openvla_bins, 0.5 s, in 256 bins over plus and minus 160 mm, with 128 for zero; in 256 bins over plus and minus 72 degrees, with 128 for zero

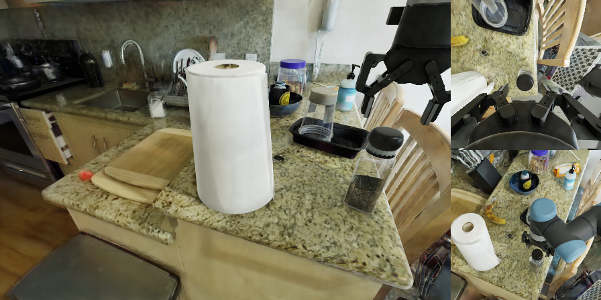R 288 -60 369, 3 85 52, 90 20 -38, 75. Camera 355, -3 -85 -52

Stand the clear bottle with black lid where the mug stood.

128 144 137 128 128 128 225
